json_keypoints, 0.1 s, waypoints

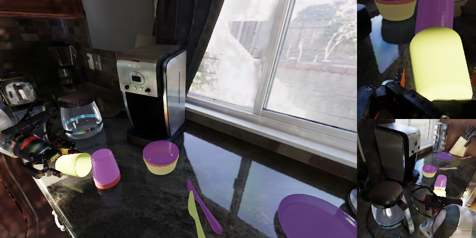R 381 197 30, 47 -82 -33, -87 -50 -1, 88. Camera 285 -338 426, 67 57 -47, 65 -76 1
{"arm": {"points": [323.9, 294.6, 70.3, 427.6, 223.7, 31.0, 334.0, 169.8, 29.9]}}

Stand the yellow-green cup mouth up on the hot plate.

{"arm": {"points": [322.9, 292.6, 74.8, 426.8, 222.1, 35.5, 333.5, 167.7, 34.8]}}
